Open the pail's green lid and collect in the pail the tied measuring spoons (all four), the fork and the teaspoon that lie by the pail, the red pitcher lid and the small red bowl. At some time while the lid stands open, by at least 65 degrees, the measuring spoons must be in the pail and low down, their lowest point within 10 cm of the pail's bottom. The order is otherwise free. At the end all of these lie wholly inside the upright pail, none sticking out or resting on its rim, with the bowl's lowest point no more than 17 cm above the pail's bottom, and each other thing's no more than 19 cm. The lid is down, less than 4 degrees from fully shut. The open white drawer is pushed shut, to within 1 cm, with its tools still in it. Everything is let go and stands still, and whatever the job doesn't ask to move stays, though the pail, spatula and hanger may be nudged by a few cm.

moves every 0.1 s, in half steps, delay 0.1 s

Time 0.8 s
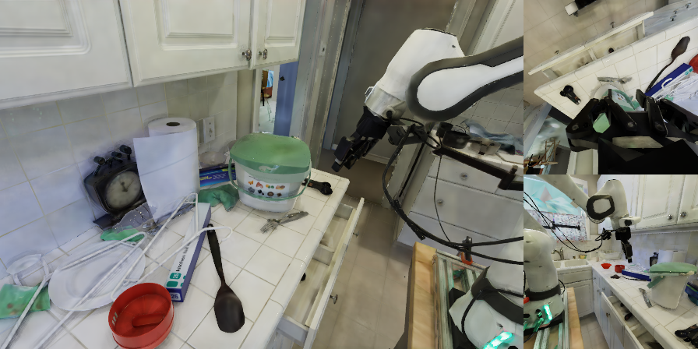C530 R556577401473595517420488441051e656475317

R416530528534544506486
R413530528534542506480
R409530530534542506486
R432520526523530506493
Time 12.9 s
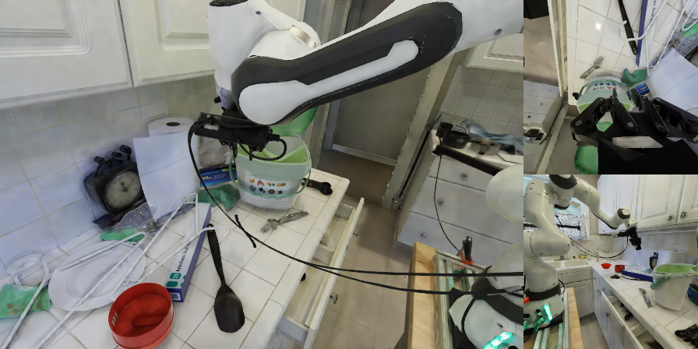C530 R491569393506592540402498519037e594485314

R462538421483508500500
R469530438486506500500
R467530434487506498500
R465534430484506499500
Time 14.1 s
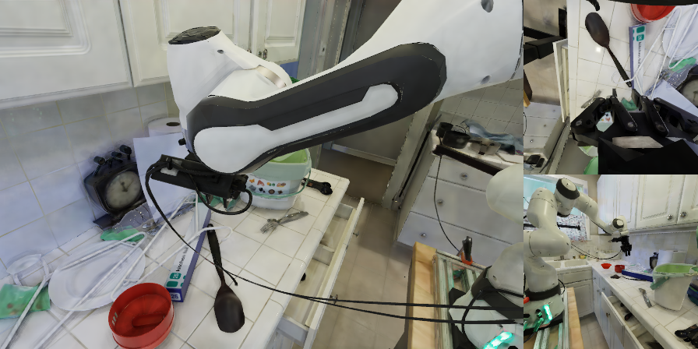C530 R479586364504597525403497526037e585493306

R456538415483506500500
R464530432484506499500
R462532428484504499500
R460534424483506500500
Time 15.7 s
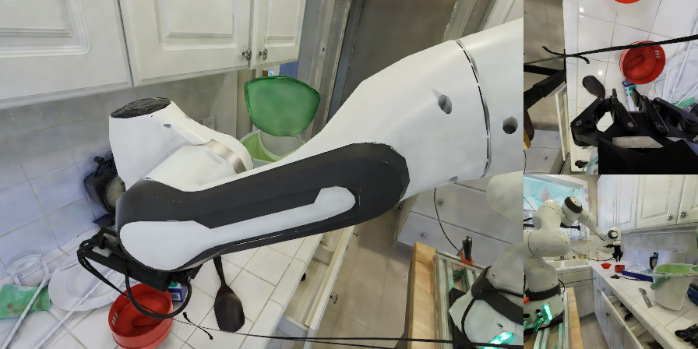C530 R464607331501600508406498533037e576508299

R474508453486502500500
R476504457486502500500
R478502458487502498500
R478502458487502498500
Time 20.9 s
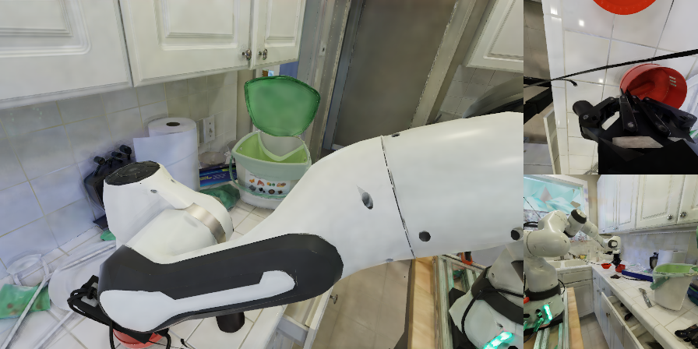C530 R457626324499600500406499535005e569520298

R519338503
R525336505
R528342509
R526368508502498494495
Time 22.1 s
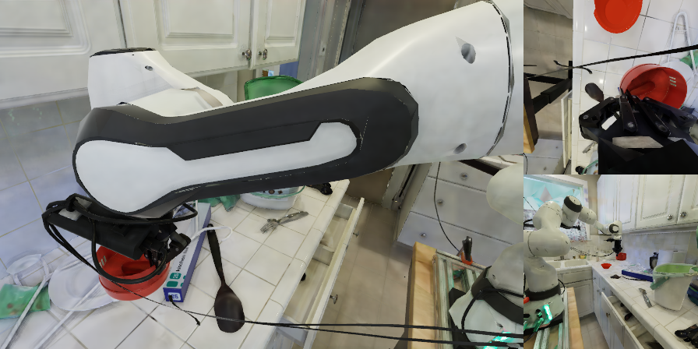C530 R459593326499600498406500534005e576507299

R506484502
R504490501
R503496499
hold
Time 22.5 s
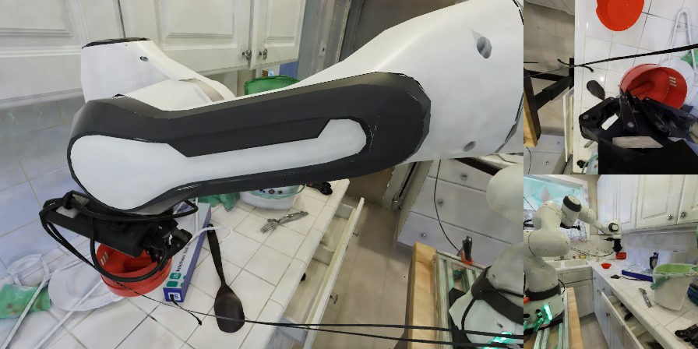C530 R460591326500600500406500534005e576507299

hold
hold
R511494522
R525490546
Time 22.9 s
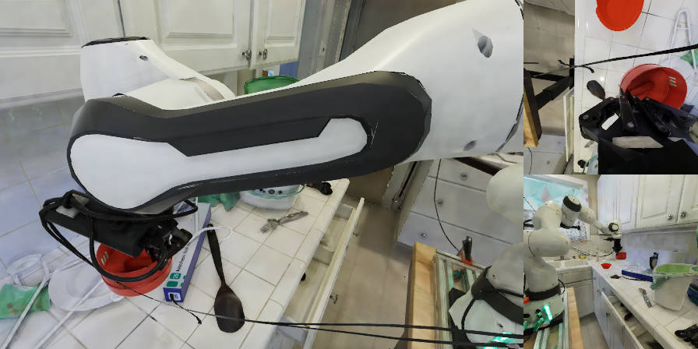C530 R460590326500600500406500535005e576507299

R538484569
R548482579
R553482582
R541490554
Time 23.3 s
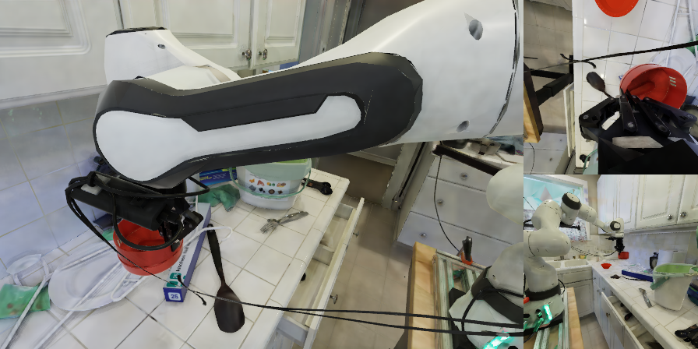C530 R464588336501600501407500537005e577504301

R540492551
R542492555
R545490569
R536494554
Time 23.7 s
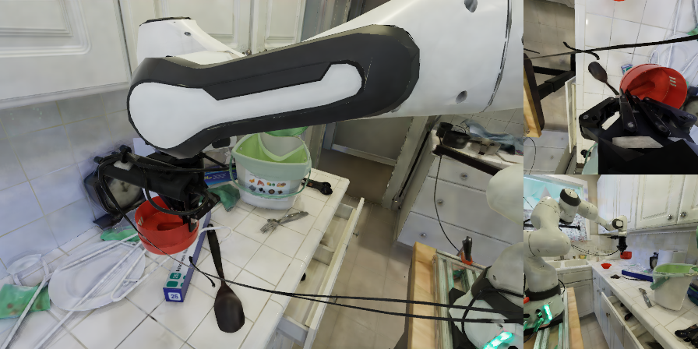C530 R470585347502600500407502537005e580500303

R536492558
R538490562499494504495
R540488573499494504495
R532492556499494504495
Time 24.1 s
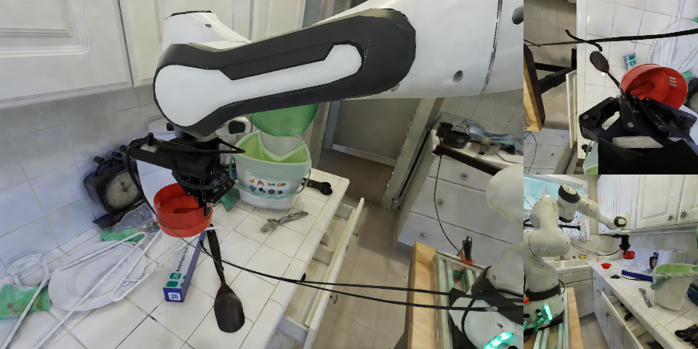C530 R476582357502600500407502537005e582498305

R533492558499494504495
R534492564499494504495
R536490575499494504495
R527494560499496504495
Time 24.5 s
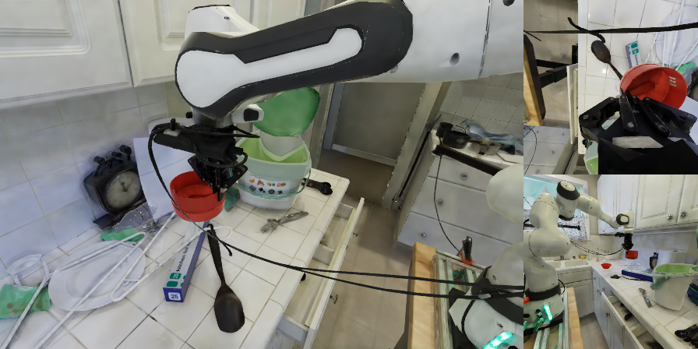C530 R481580367502600500407502537005e583495307

R528494562499496504495
R532492567501494503495
R537490578501494503495
R528494562501494503495
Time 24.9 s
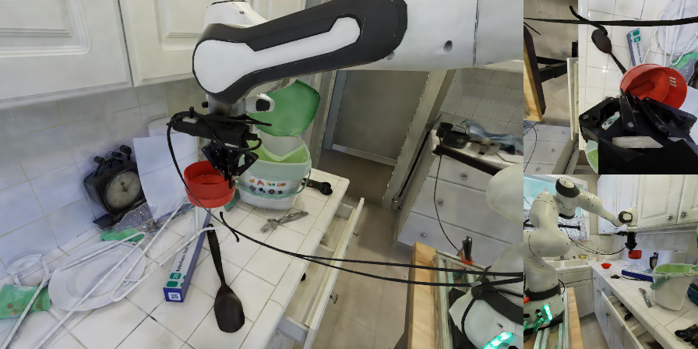C530 R486578375502600500407502537005e584494309

R530492566499494504495
R533492568499494504495
R538488579501494503495
R529494561501494503495
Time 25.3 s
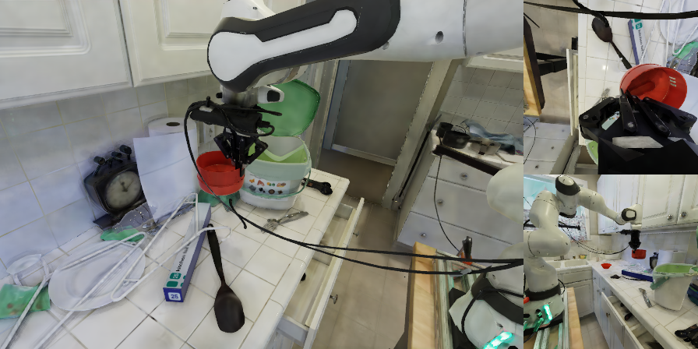C530 R492575387502600500407501537005e584492313

R529492563499494502495
R532492567499494502495
R538488576499494502495
R532492560499494502495
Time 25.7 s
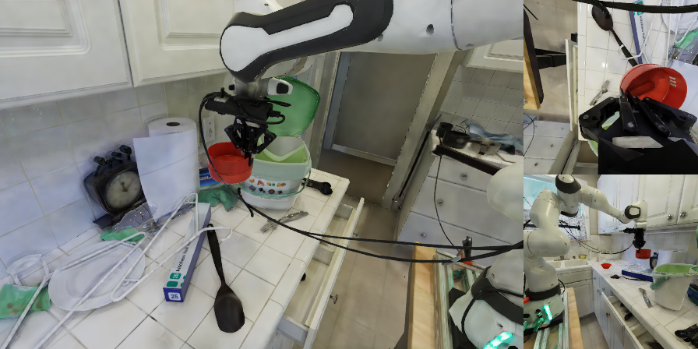C530 R496573397501600501407501537005e584491316

R532490563499494502495
R533490566499494502495
R539488575499494502495
R530492559497494501495
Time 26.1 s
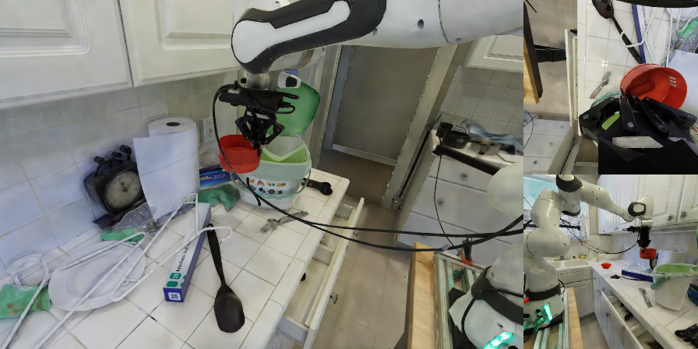C530 R502571407501600500407500537005e584490320

R529490563497494501495
R529488568500494500495
R532486577500492500495
R523490562500492500495
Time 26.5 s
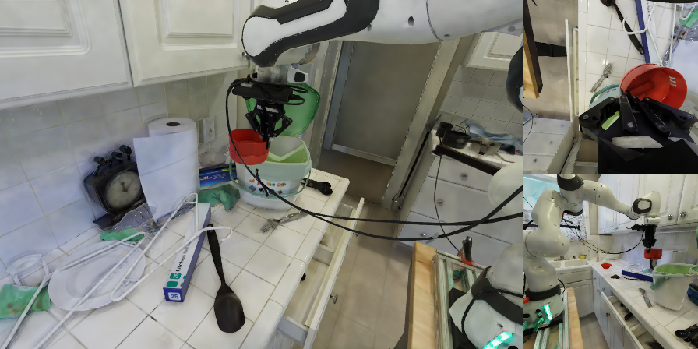C530 R508570417500600500407500538005e584490324

R526494566500494500495
R527496571500494500495
R531498579500494500495
R522500563500494500495
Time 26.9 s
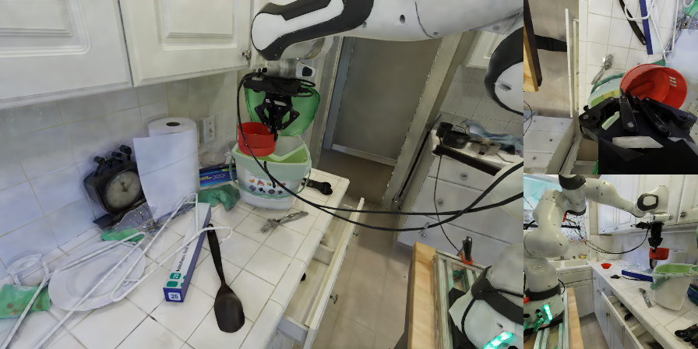C530 R513568427500600500407500538005e583490329

R522502568500494500495
R521504572500492500495
R526506583501492498495
R517508567501494498495
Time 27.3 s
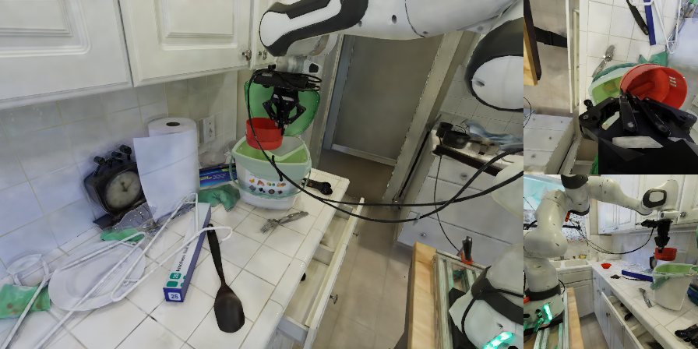C530 R519567437500600499407500537005e582491335

R515532563
R510556557
R506568555502494501495
R499586548502494501495
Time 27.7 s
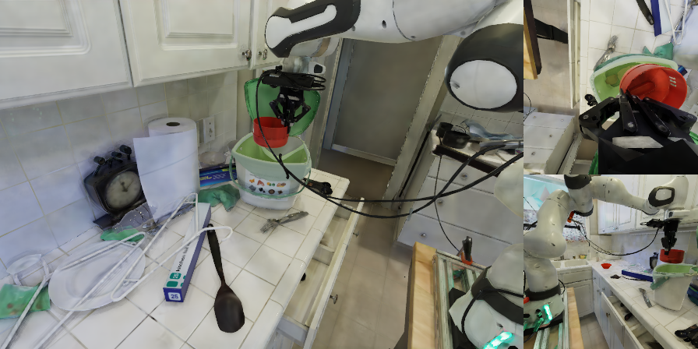C530 R524570443501600498407502537005e581493339

R492598540505494503495
R486600532505496503495
R486608524505496503495
R488610521507496504495
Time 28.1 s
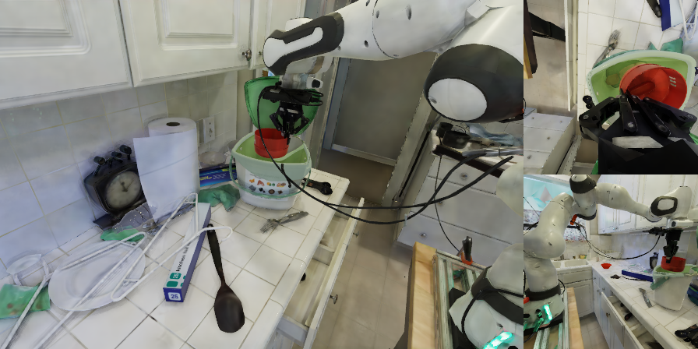C530 R524583446502600497407503537005e576498341

R490604522507496504495
R494606523507496504495
R494608523507496504495
R496602524507496504495
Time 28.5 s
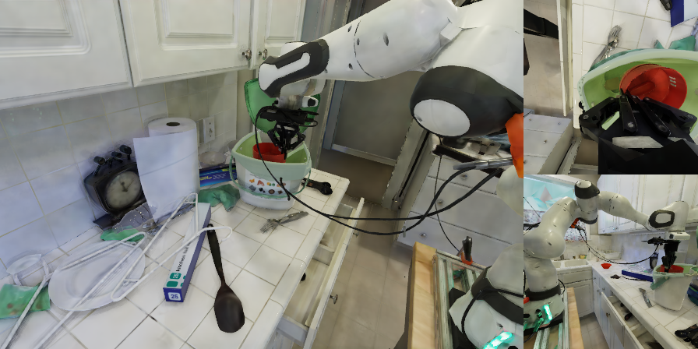C530 R524597446502600497407503536005e572503341

R496604524507496504495
R496606524507498504495
R496600524507498504495
R498598525507498504495
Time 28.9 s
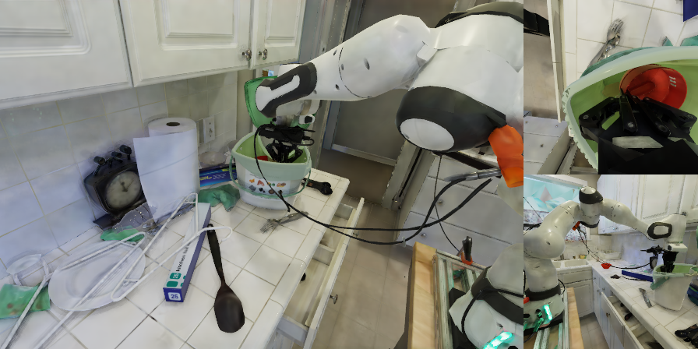C530 R524608446502600497407503536005e569507342

R498596525507496504495
R498586525507496504495
R499578523507496504495
R499556523507498504495
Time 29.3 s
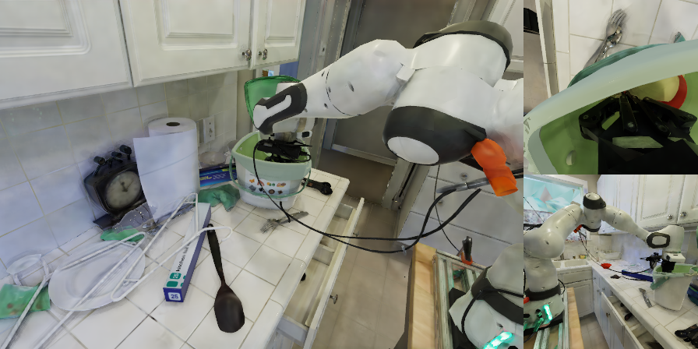C530 R524622446503600497407504536005e565513343

R498536525506498506495
R496522524506498506517
R493514524506498506517
R494512523506498506516
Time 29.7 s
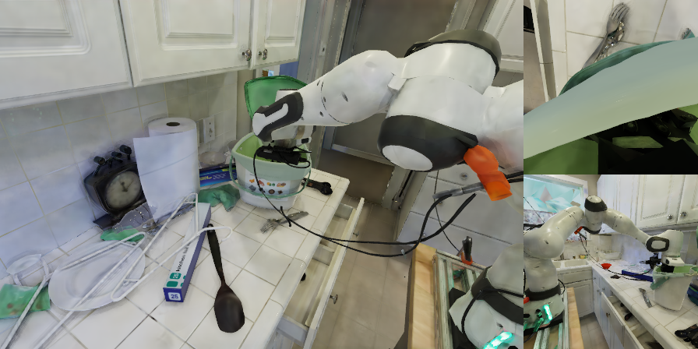C530 R524624446503600497407504536011e564515344

R494514523506496506506
R497514519504498505500
R498514513
R500510507
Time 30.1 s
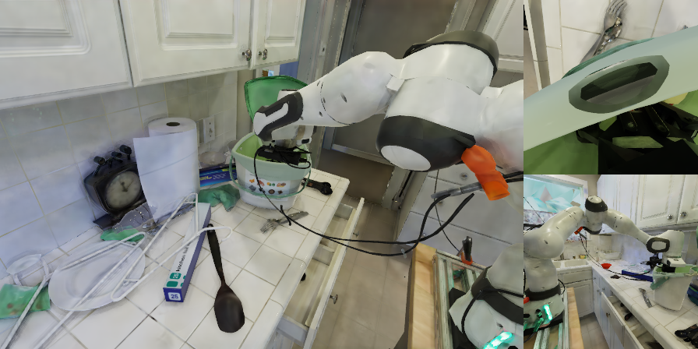C530 R524625448500600499406501535022e564516345

R498504503
hold
R497498498
hold
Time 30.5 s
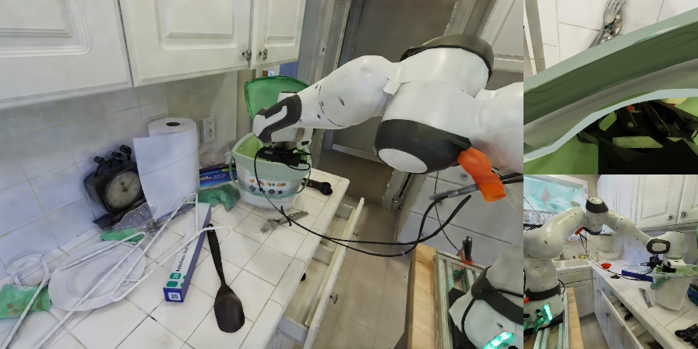C530 R523626449500600499406500535022e563517345

R501472498
R501446498
R501408496e512468475
R503378488e520454470
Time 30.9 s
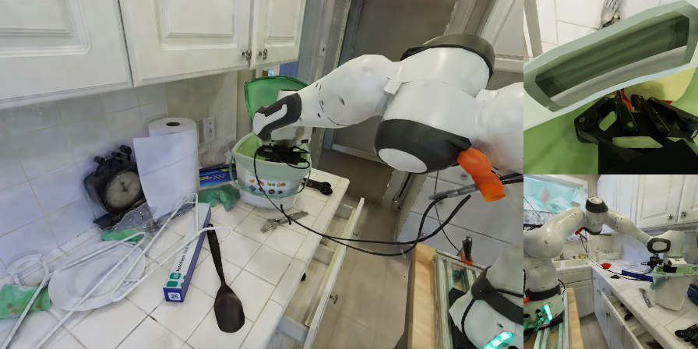C530 R523622451500600501406499535022e564516344

R502356475
R502346468494500498500
R507342461493502496506
R511342459493504496506
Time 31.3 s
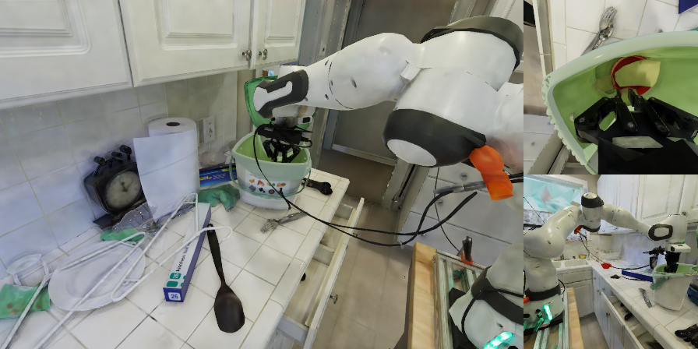C530 R520601451498600503406498533023e567510340

R514346447493502496508
R518350437492500494500
R522360418492498494507
R525368403492496494500e557434437
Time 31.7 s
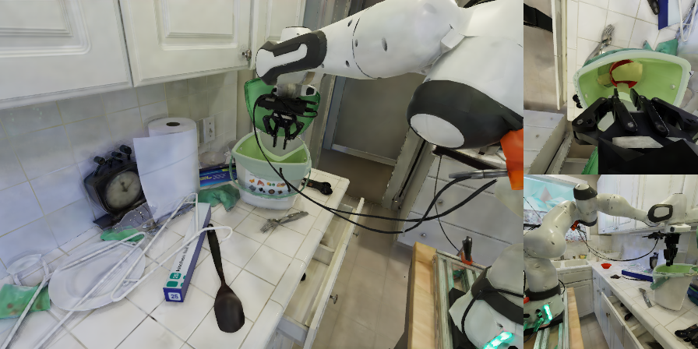C530 R519581447498600503405498531032e572502336

R529382389492494494507e561436428
R535394381492492494500
R540422392492494494506
R541442407492496494500
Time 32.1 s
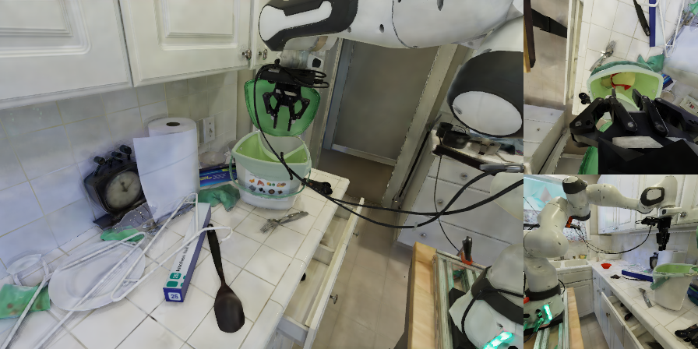C530 R518559432498600504403497524040e579495326

R543474437492500494500
R542496463490504493500
R541510479490506493500
R541512486490506493500
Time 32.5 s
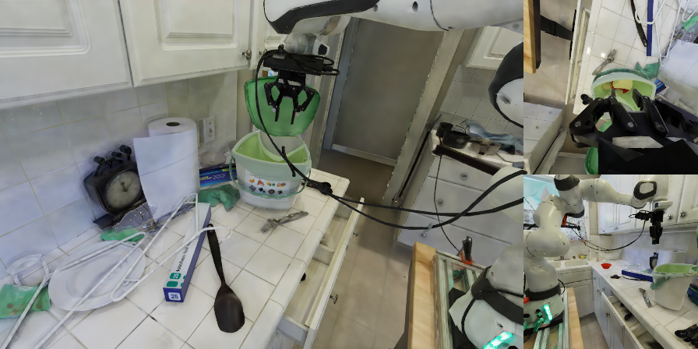C530 R519555426498600504402497522042e583492320

R538510487490506493500
R536508486492506494500
R528504487493504496500
R518502488494502498500
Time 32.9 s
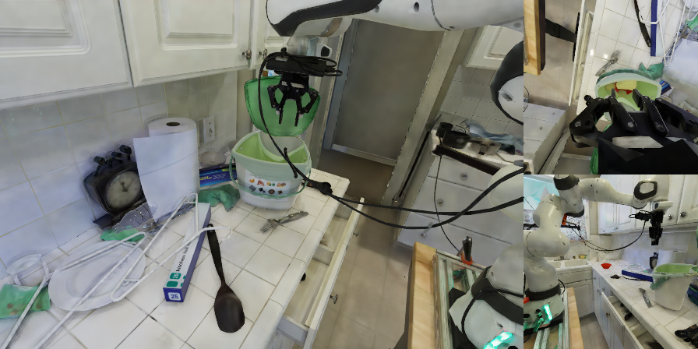C530 R522556425500600501403500524042e584491321

R507500490
R500500493
hold
hold
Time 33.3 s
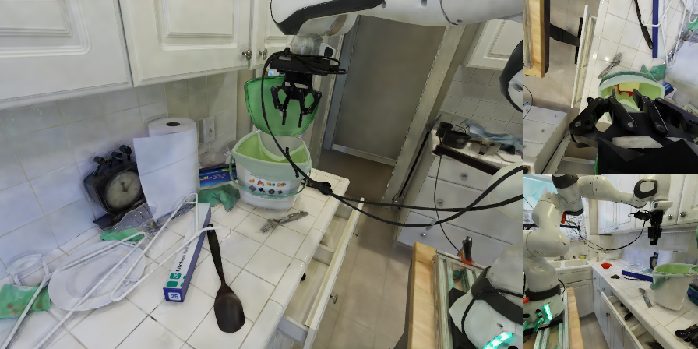C530 R523556424500600499403500524042e585489321

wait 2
R501500506
R501500506
R501500506
R501500506
R501500506
R501500506
R487510491502494504500
R474522478503488509500
R456536458504478519500
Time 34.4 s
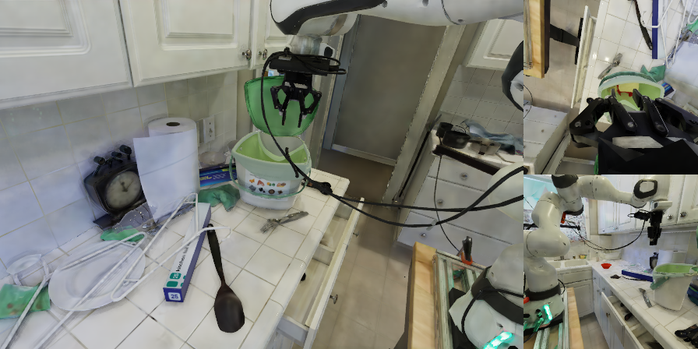C530 R523557423500600499403500523042e586489320

R442548444504472527500
R443544445503474528500
R446546441503474528500
R445544439500474529500
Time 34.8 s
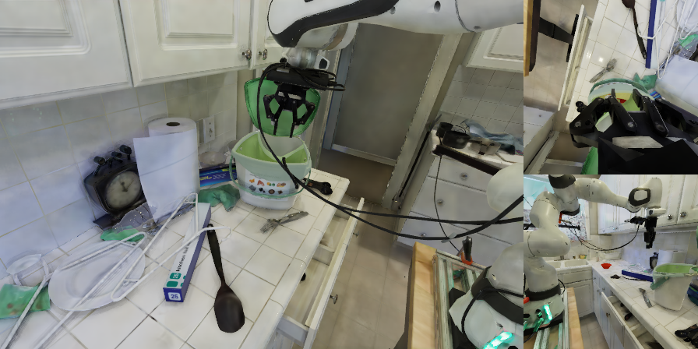C530 R516562416493600501401493512042e587489315

R444546433499474530500
R444546426497474529500
R447546421498476528500
R448544419496478527500
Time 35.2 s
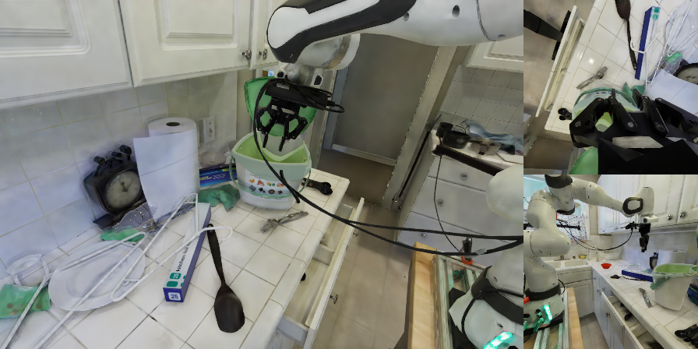C530 R508569405481598499402481498042e591488310

R463532441498484521500
R466532440498488518500
R464532435498488518500
R459538421497488519500
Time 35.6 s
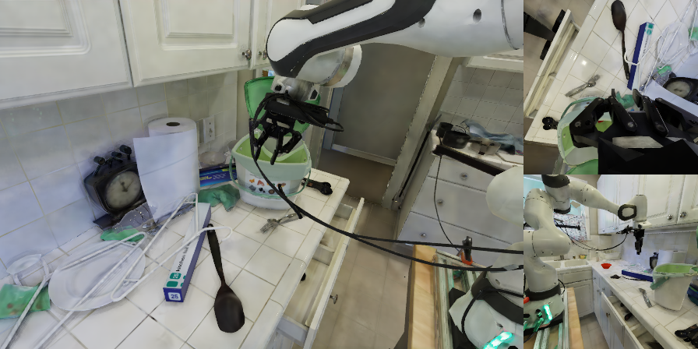C530 R504573397476597498403476492042e594487306

R467532439497490515500
R467532434498492513500
R468534430497492515500
R463536419497492515500
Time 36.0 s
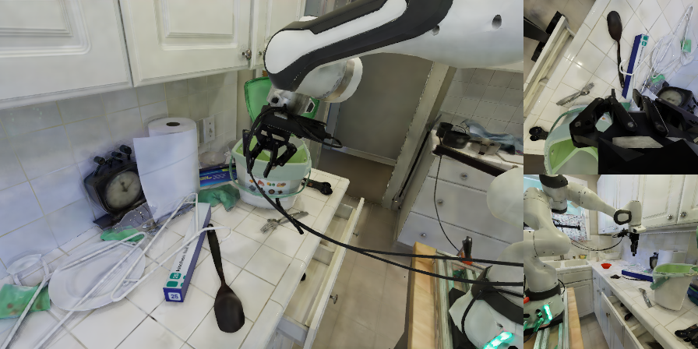C530 R499578386472596495405471488042e596487303

R472530438498494513500
R472532435499494512500
R471532432498494513500
R466538422498492513500e517494492
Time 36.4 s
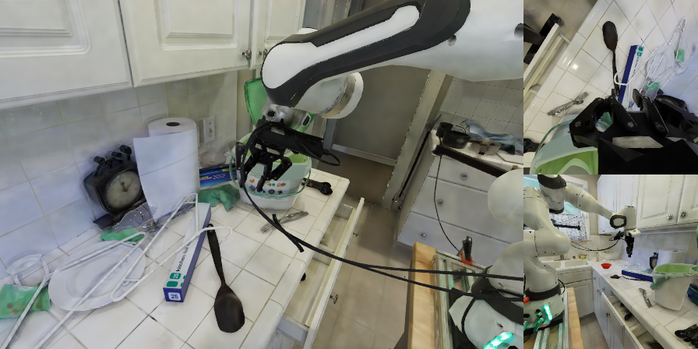C530 R496582377469595493406469485042e598487300

R474530439498494511500e516492498
R474530434498494511500
R472530430497494512500
R467534420495494514500
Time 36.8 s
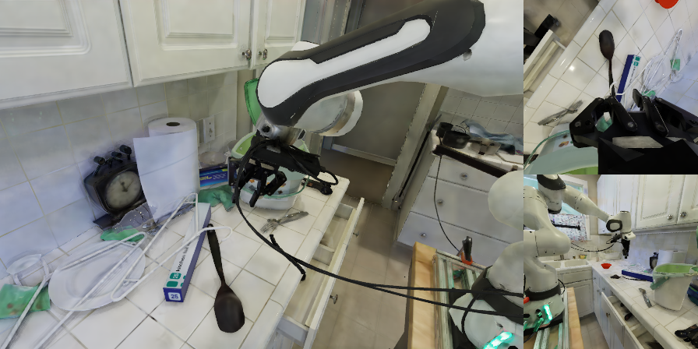C530 R492586367467594492408466482042e599488298

R475528437497496512500
R474528434497494512500
R472530430497494512500
R467534420497494512500
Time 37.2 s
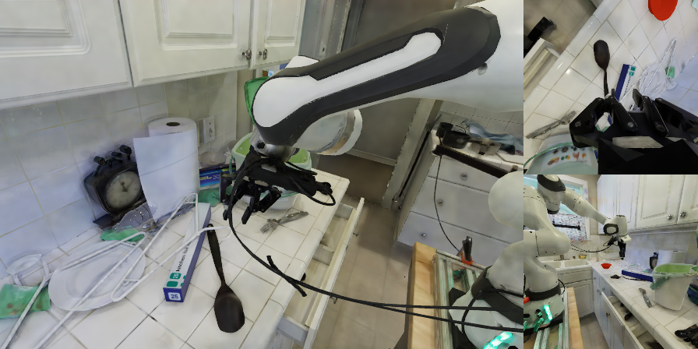C530 R488591356464593490409463479042e600488296

R477526438498496511500
R474526434499494512500
R472526430498494513500
R469532421498494513500
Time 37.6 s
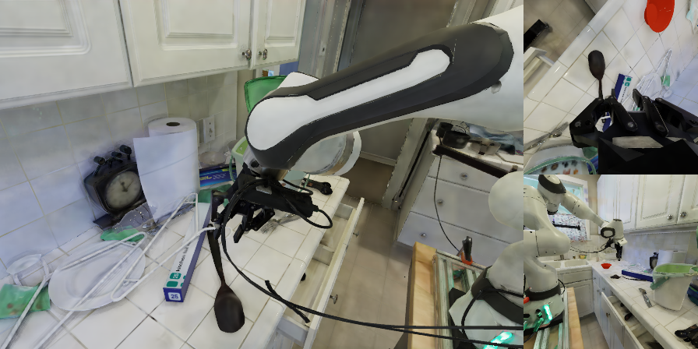C530 R485595345462592487411460477042e600489294

R475524440499496512500
R472522438500496510500
R467522434499494512500
R462528424499494512500
